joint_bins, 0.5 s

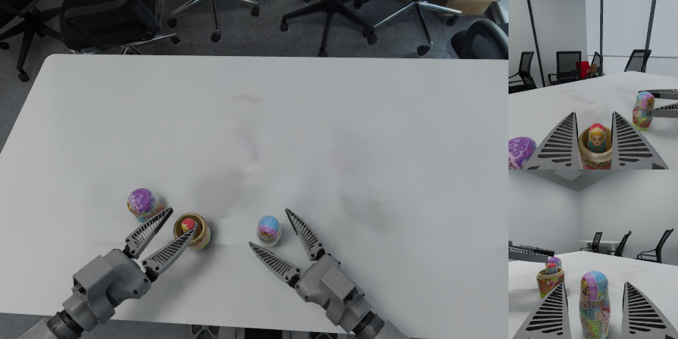R joints -109 -12 -3 -113 4 12 35, 401 -16 87, 72 69 -12, 69 -72 1, 99. L joints 117 17 -19 -123 -17 0 -42, 402 182 118, 78 -59 -23, -60 -80 0, 61. Camera 228 -6 745, 44 4 -90, 3 -100 -3

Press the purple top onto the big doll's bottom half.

114 123 136 111 129 118 128 213 110 135 112 162 110 112 106 233
